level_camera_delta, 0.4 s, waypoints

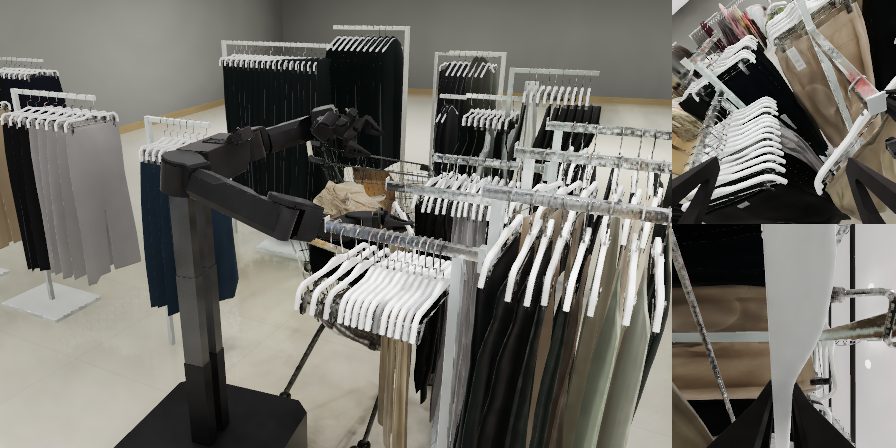R 216 610 1657, 100 -1 -4, -1 -100 0, 13. L 125 413 1894, 87 31 -39, -50 50 -71, 99. Camera 1793, 0 34 94, 100 0 0

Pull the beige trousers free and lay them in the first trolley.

R500500500500500500487 L539578510509519504500
